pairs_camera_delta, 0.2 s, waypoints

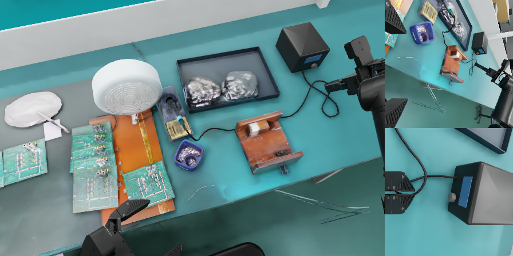R 480 -146 895, -10 -5 99, 90 -43 7, 4. L -54 206 575, 64 -26 73, 65 68 -33, 107. Camera 763, 0 -45 -89

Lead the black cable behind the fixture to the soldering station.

R: position x=+2 y=+2 z=+1 rotation rx=-0.2 ry=+0.1 rz=+0.3 grip=-4 | L: position x=-1 y=+6 z=-1 rotation rx=-0.8 ry=+0.1 rz=-0.5 grip=+1
